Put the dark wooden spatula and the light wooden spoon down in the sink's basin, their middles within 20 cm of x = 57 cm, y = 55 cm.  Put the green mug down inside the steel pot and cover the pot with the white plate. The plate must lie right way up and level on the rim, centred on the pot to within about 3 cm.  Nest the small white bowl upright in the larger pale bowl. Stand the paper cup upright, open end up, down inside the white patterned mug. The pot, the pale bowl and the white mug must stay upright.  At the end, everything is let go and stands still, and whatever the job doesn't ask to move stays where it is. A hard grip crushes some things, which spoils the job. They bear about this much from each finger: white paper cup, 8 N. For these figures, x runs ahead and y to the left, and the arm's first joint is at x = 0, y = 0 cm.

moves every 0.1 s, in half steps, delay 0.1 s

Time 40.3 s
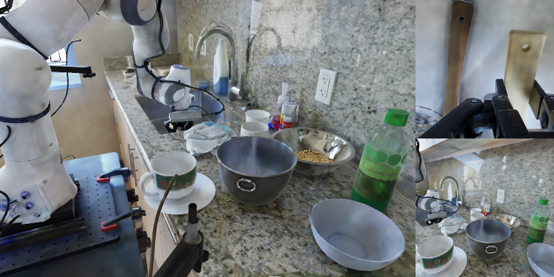C527 R465645536492598517404497471026e441499451

R510530520506494495490
R510526515506494495490
R511524513506494495490
R510520511506494495490
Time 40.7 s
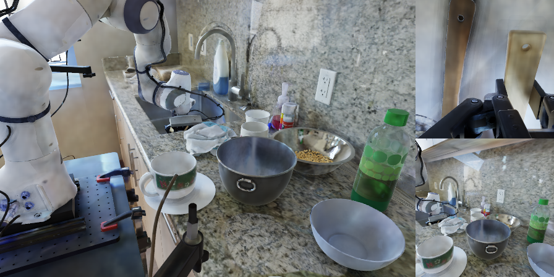C527 R465650538491598517405497470026e442504453

R512518510505494493490
R512516510505494493490
R510518511505494493490
R510516511506494495490
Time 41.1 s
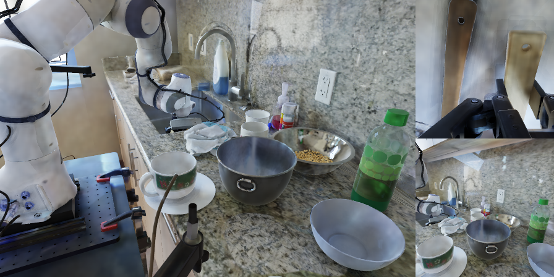C527 R465653538491598517405497470026e442507453

R509510509506494495490
R511506508506494495490
R510500506505494493490
R510498506505494493490
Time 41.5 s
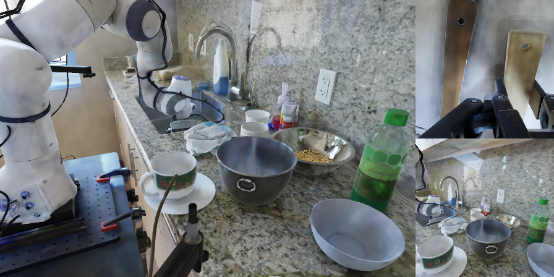C527 R465655538491598517405497470026e442508454

R510496506504494494523
R507498505504494496523
R506498504504496496523
R503500501503496496516
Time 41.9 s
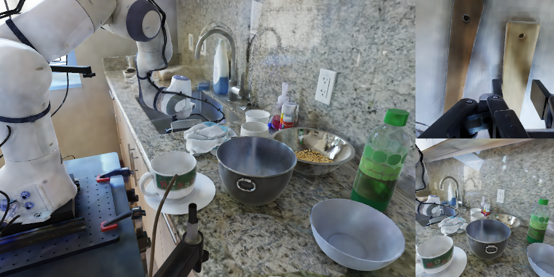C527 R466655539492598518405498469034e442509454

R501500497502498499507
R498502496
R498500496
R498500496
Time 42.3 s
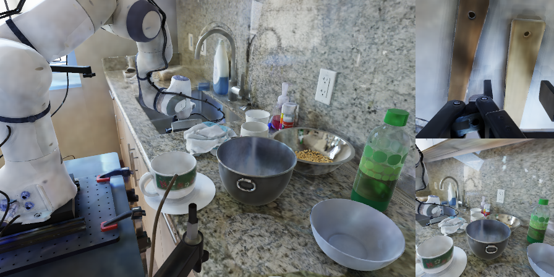C527 R467655540493598520405500468049e442509454

R498498496
R498498496
R498498496
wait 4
R498496501
R498496501
R498496501
R498496501
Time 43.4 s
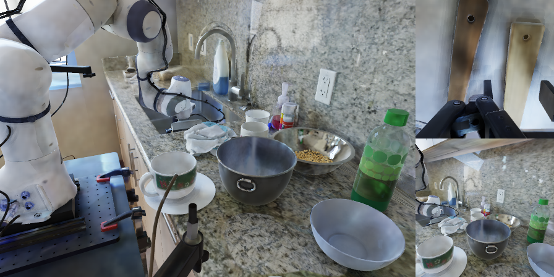C527 R467655539493598520405500468049e443509454

hold
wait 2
R498476496
R496452497
R497426495497500499500
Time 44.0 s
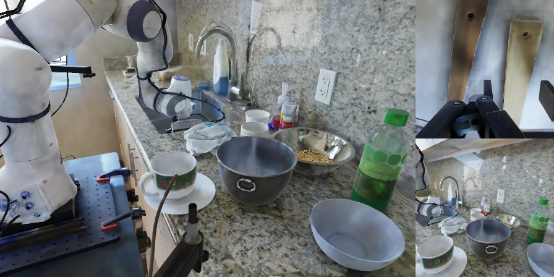C527 R467654540493598520405500468049e442508453

R497408490
R501402479490500498500
R506400471486500498500
R515404462479500495540
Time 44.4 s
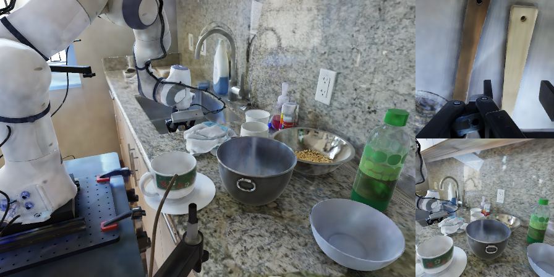C527 R467642540494598520406502466049e441499451

R525408456478500491540
R538416450473500486537
R543424447470500484528
R549432447467498483520
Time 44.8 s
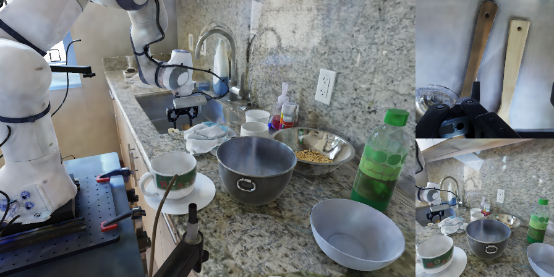C527 R472629535497599512407502464074e437489447

R552438448464498482511
R559442448463498480500
R566446454463498478500
R568448457462498477500
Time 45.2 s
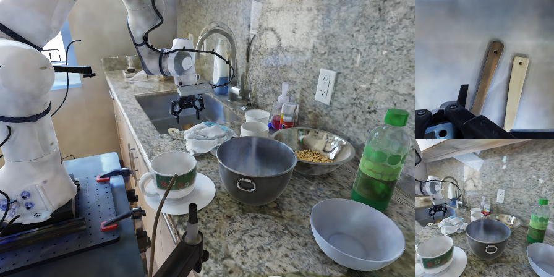C527 R480620526505600495409503459089e433483446

R570448461462496477500
R571448463463496476500
R572448465463496476500
R572446465463498476500
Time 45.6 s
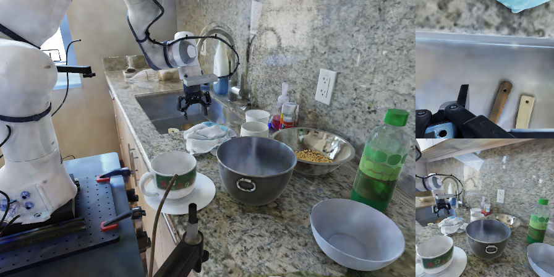C527 R489613518515596478411503455089e430482447

R572446465463498476500
R573448466463496476500
R574450468463496476500
R573454471463494476500
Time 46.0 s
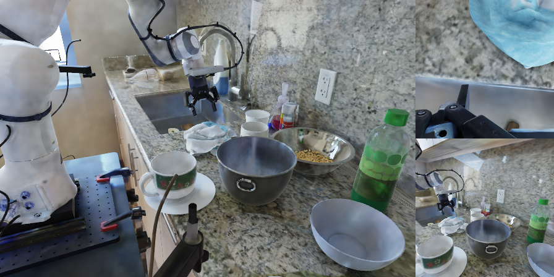C527 R499605509525589462413504451089e429482448

R573456473463494476500
R575456472463492476500
R575456472463492474500
R575458472461492475500
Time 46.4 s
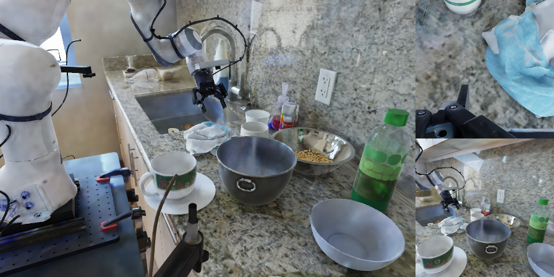C527 R510598501535578449415503448089e428484450

R576458474461492475500
R575464476462490477500
R571470481464492477500
R557476490471492478500
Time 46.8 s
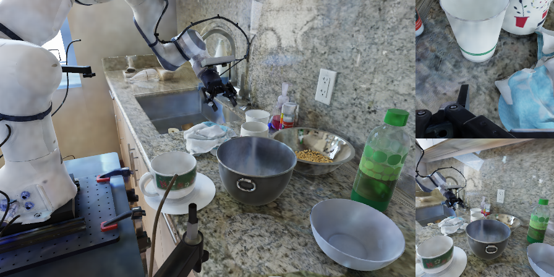C527 R520593493544564437418501443089e428488452

R549482496475494481500
R540486500478494482500
R535486503481496485500
R530488507484496486500
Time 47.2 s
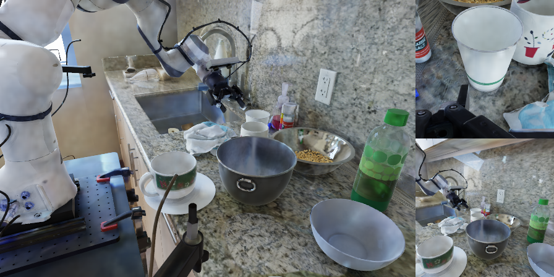C527 R527591488550554432420500441089e429491454

R526488512485496487500
R519486515488498488500
R517488516489498487500
R518490518489498487500
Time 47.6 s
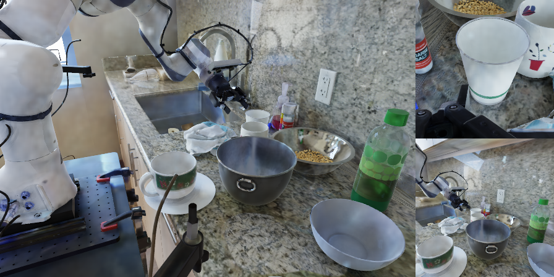C527 R530591485552549430420498440089e430494455

R519492515489498487500
R517492516490498489500
R512492521493498490500
R509490522495498489500
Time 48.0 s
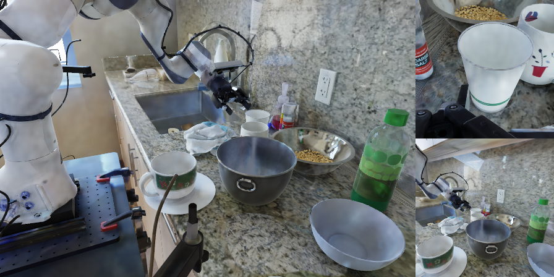C527 R532592484553546429421498439089e430495456

R506488526496498491500
R504486527496498491500
R504488527496498491500
R503490523496498493500
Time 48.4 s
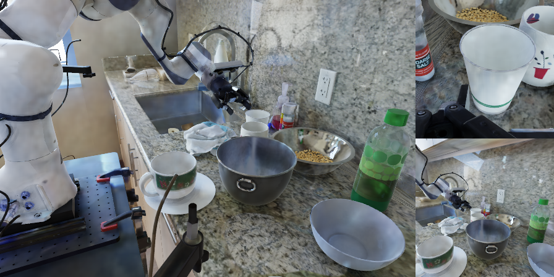C527 R533591484554544429421498439089e430496457

R502494517497500495500
R504498507
R504500500
R503502496
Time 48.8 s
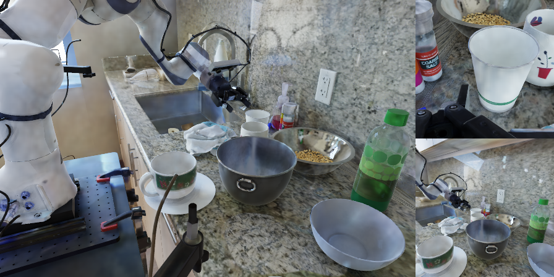C527 R533590488556541428421499438089e429499458

R500500496
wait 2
R496502497
R496502497
R496502497
R496502497
R496502497
R496502497
R496502500
R496502500
R496500500
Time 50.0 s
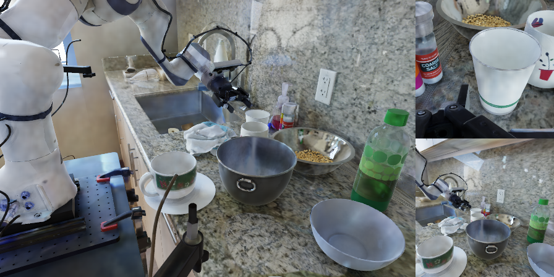C527 R533590487556541428421499439089e429499458

hold
hold
hold
hold
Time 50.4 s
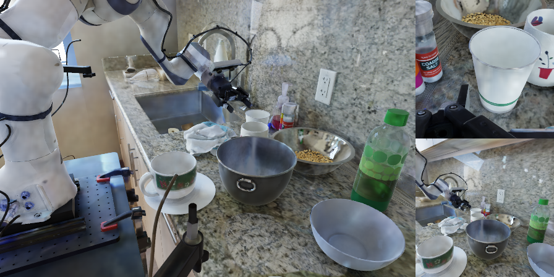C527 R533590487555542428421500439089e429499458

hold
hold
hold
hold
hold
